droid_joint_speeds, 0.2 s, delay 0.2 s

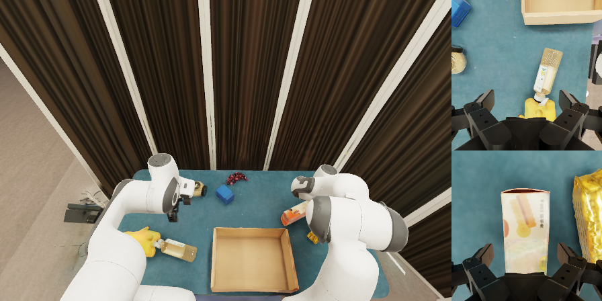R joints -4 21 -11 -128 7 149 -4, 524 -390 78, -1 0 -100, -87 -50 1, 85. L joints 1 -39 1 -153 1 113 45, 334 259 316, -1 0 -100, -100 -3 1, 85. Camera -52 29 1120, 68 5 -73, 7 -100 0

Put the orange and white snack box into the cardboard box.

[-0.01, 0.04, 0.01, 0.00, 0.01, 0.04, -0.01, 0.00, 0.00, 0.00, 0.00, 0.00, 0.00, 0.00, 0.00, 0.00]
